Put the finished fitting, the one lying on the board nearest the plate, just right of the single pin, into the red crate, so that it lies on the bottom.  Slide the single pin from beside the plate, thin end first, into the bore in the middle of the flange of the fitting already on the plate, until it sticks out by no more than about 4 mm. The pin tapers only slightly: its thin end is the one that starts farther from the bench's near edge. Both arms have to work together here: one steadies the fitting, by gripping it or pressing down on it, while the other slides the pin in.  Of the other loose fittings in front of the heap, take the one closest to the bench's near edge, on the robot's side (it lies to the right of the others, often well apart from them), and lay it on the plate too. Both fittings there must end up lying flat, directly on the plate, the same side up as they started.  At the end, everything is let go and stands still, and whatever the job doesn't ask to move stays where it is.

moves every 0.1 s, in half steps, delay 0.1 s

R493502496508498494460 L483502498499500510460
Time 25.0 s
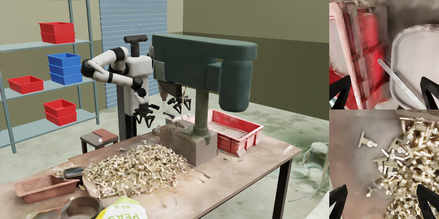C520 R470670653501600498567498426089e393582656 L535671716537584460442554561089e537578794

R488506492515496487460 L469502496496500519460
R478510480522496479460 L446506494494500530460
R469514477527494476460 L437508494494498536479
R463516472527496476460e466464531 L429508494493498540495
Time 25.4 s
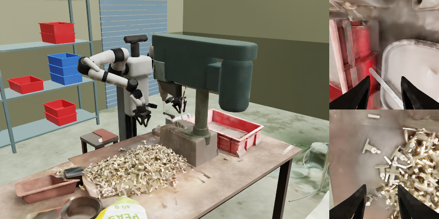C520 R468670653511599512571500430032e387579659 L527672715524588458435546560037e536578795

R464516475527496476475 L429508494493498540500e496488502
R471510476527494473495 L432508494494498538500e498490496
R473506473527494473500 L439506490494498536500
R465514479529494478500 L440504477490498534500
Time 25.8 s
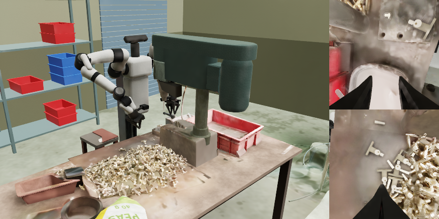C520 R463673648528590533574501433000e383575663 L512675715499590456423527558034e535578796

R467516486532492478500 L433510479494496536500
R478512491519496485500 L453510489497498524500
R483512495517496488500 L457508476495496520500e516518468
R489506498521492484500 L452512467497492521500e522530455
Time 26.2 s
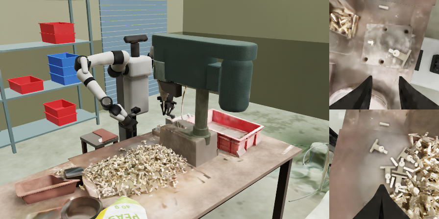C520 R457675645538579548577502436000e383579661 L501676711481586452418513555034e537582794

R481510488519494485500 L445510460495492523500
R481512494519494485500 L450504445494490516500
R486510498522492482500 L455516448499484513500
R484512491522494482500 L452516440498484511500
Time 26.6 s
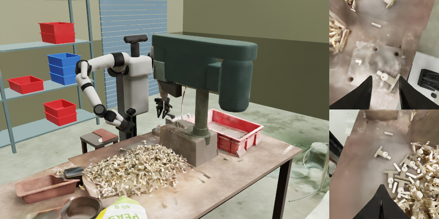C520 R454675643544567560579502439000e384585659 L491678704474582449413503549034e541590786

R489510498512496490500 L469510463499492507500
R492510500512496490500 L474512460500490503500
R490504496518494484500 L479514446503484500500
R483512489521494484500 L459514432502480504500
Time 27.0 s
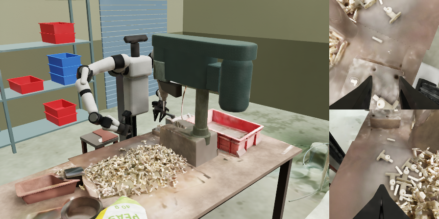C520 R451676641549555568581501441000e386592657 L487681694476581446409501541034e541606779

R486514501514494491500 L459516465503486506500e402716527
R499508507505496494500 L467524459506480505500e369702504
R504500504 L458520445503480506500
R503496500 L451510433500480506500
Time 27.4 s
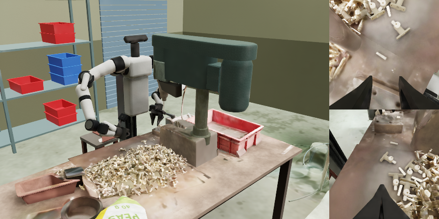C520 R449678641550547573582501443000e387599656 L481684684482582445405500532034e525642780

L478502450500486500500e415566460
L488500445499486499500
L481512444503484500500
L478510433501480499500
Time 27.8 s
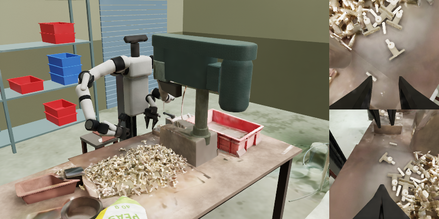C520 R449678640550547573582500443000e387599656 L475686674486582445403499523034e507657772

L485504451500486500500
L490510464499490499500
L496518472500492497500
L495520473500494497500
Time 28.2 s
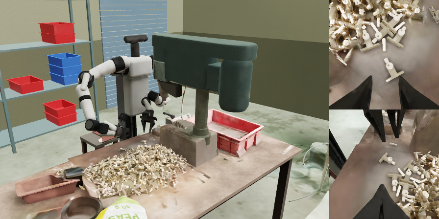C520 R449678641550547573583500444000e387599656 L472688665490583445401498515034e495662764

L498510473499494499500e463506485
L502508477500494497500e461508489
L494508486
L495508490
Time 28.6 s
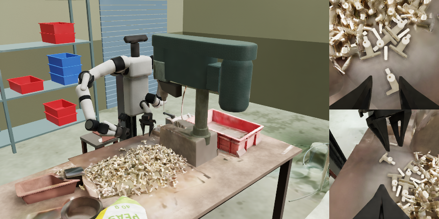C520 R449678641550547573583500444000e387599656 L471691660493582444401499511034e489663761

L501508490499498499500
L501506487e474504495
Re503498500 L502504491e479502497
L495502493501498501500
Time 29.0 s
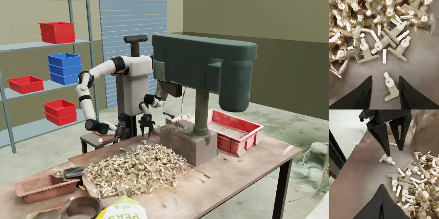C520 R449678641550547573583500444000e387599656 L470692659494582444401500511034e487663760

L497504494
L503502494
L504502498
hold
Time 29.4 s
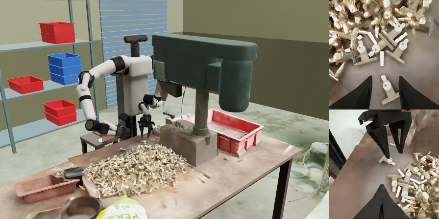C520 R449678641550546573583500444000e388599656 L469693658493583444401499511034e485663759

hold
hold
hold
hold
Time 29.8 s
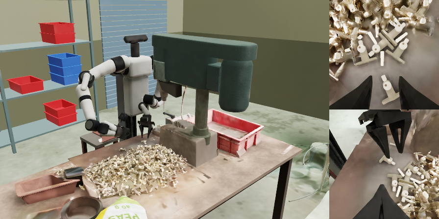C520 R449678641550547573583500444000e388599656 L469693658493583444401499511034e485663759

hold
L504516504504502498500
L507530507510504498500
L505530507510506498500
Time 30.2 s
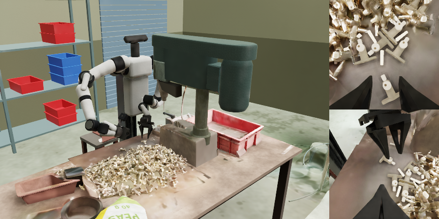C520 R449678641550547573583500444000e388599656 L469695658493584446401499511034e485663759

L503522503506504500500
L499518501
L499520501
L499516499
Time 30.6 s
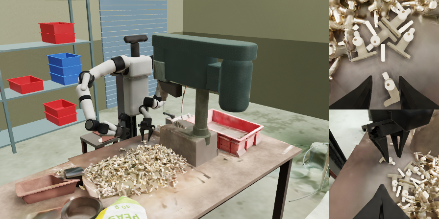C520 R449678641550547573583500444000e388599656 L470699659493586449401500512034e486663758

L499518501e489504509
L499516501e488504510
L500512500
L499510499
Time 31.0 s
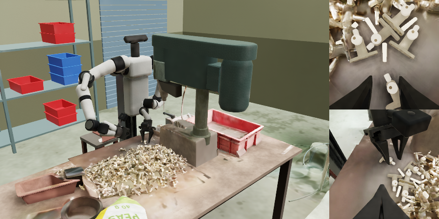C520 R449678641550547573583500444000e388599656 L471702659493586449401500513034e485663759

L499508499
L499504499
hold
L501502499497500500467
